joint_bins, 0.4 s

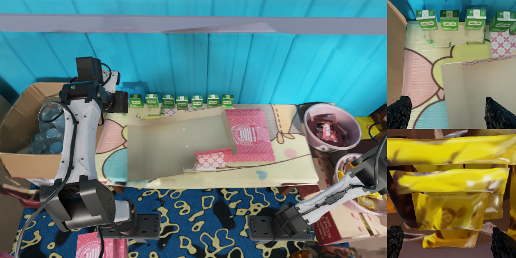R joints -64 119 92 -66 0 40, 171 -599 60, -2 5 -100, -97 25 3, 76. L joints 10 78 82 -59 6 8, 338 306 264, 57 0 -82, 0 -100 0, 64. Camera -147 49 854, 55 -1 -83, 1 -100 1

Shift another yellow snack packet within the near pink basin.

128 128 127 129 128 128 205 128 128 128 128 128 128 173
